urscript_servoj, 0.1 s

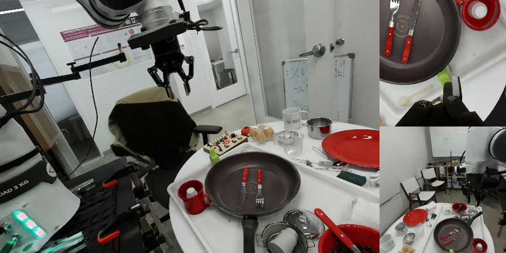R joints 11 -11 -5 -149 0 138 -52, 420 48 401, -1 1 -100, -85 53 1, 41. Camera 244 -473 498, 30 89 -35, 87 -40 -28
servoj([0.1910, -0.1908, -0.0869, -2.6084, -0.0060, 2.4101, -0.9007])
rq_move(130)

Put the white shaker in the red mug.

servoj([0.1853, -0.2198, -0.0853, -2.5438, -0.0290, 2.3198, -0.8950])
rq_move(127)
